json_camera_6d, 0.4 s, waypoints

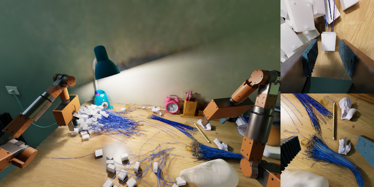R 348 134 635, -8 65 76, 98 -8 17, 88. L -377 185 754, 0 88 47, -5 47 -88, 33. Base. Camera 574, 0 -88 -47
{"right": {"position": [0.348, 0.134, 0.635], "rotation": [-0.172, -0.760, 0.627, 0.982, -0.083, 0.169], "gripper": 0.088}, "left": {"position": [-0.377, 0.185, 0.754], "rotation": [0.999, 0.024, -0.048, -0.053, 0.469, -0.882], "gripper": 0.033}, "base": [0.000, 0.000, 0.000]}

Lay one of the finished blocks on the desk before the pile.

{"right": {"position": [0.348, 0.134, 0.635], "rotation": [-0.172, -0.760, 0.627, 0.982, -0.083, 0.168], "gripper": 0.088}, "left": {"position": [-0.374, 0.206, 0.764], "rotation": [0.998, 0.023, -0.050, -0.055, 0.473, -0.879], "gripper": 0.032}, "base": [0.000, 0.000, -0.001]}
